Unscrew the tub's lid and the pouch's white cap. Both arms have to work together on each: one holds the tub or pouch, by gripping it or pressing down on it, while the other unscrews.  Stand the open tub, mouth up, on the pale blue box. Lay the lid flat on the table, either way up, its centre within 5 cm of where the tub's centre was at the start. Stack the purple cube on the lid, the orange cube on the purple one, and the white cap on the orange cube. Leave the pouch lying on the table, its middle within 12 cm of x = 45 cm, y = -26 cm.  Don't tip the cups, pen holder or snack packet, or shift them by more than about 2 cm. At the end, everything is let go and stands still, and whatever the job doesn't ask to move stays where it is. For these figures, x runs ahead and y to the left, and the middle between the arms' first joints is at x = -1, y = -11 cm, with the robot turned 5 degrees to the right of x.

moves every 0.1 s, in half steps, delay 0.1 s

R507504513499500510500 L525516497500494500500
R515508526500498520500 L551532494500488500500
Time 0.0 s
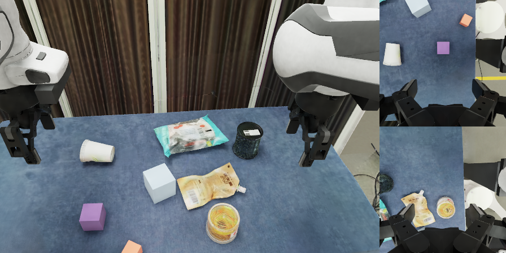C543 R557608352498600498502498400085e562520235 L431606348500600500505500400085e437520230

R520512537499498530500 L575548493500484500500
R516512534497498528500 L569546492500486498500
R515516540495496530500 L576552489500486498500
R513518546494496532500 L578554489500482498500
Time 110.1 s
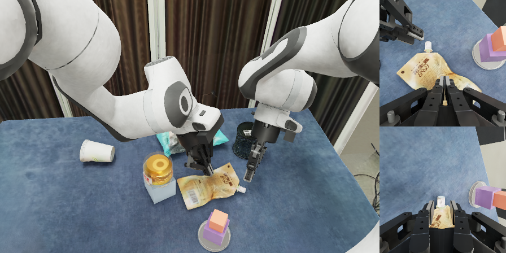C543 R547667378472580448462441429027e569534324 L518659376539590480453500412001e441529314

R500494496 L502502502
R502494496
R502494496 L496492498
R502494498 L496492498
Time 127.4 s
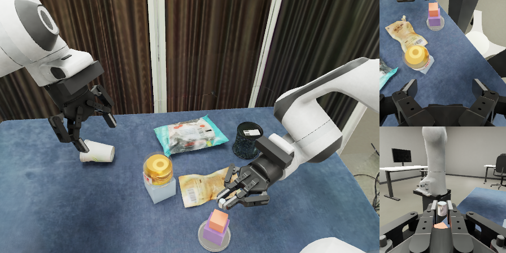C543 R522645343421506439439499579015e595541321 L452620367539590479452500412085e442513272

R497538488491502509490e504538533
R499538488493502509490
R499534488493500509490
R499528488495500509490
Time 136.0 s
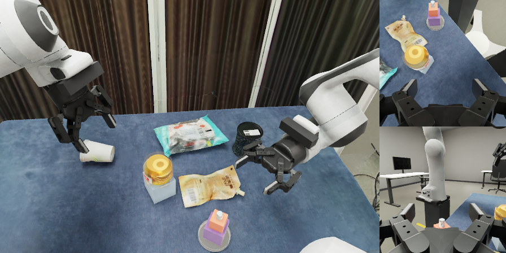C543 R537635352420500440440500580085e597541320 L452620366539590479452500412085e442513271

hold
hold
hold
hold
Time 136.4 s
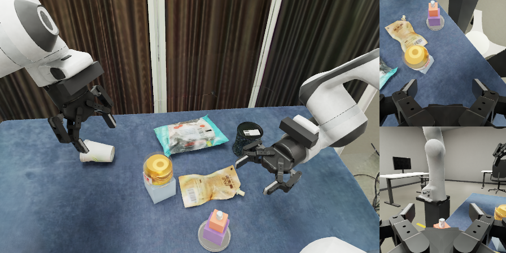C543 R537635352420500440440500580085e597541320 L452620366539590479452500412085e442513271

done
